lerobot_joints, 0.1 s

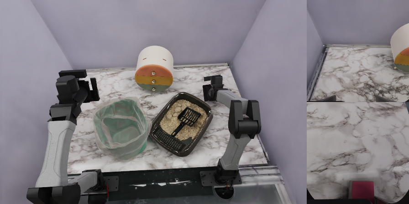R joints -3 114 73 -10 10 -8, 464 -369 20, 60 -21 -77, -5 -97 23, 58. L joints 0 70 78 -38 0 0, 352 308 293, 87 1 -49, 1 -100 0, 73. Camera -115 25 925, 54 -1 -84, -5 -100 -1
{"right_j1.pos": -3.2, "right_j2.pos": 113.8, "right_j3.pos": 72.8, "right_j4.pos": -10.4, "right_j5.pos": 10.0, "right_j6.pos": -8.4, "right_grip.pos": 79, "left_j1.pos": 0.0, "left_j2.pos": 69.6, "left_j3.pos": 78.4, "left_j4.pos": -37.9, "left_j5.pos": -0.4, "left_j6.pos": -0.3, "left_grip.pos": 99}

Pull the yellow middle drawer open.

{"right_j1.pos": -2.8, "right_j2.pos": 110.5, "right_j3.pos": 73.4, "right_j4.pos": -13.2, "right_j5.pos": 9.7, "right_j6.pos": -8.4, "right_grip.pos": 78, "left_j1.pos": 0.0, "left_j2.pos": 69.6, "left_j3.pos": 78.4, "left_j4.pos": -37.9, "left_j5.pos": -0.4, "left_j6.pos": -0.3, "left_grip.pos": 99}
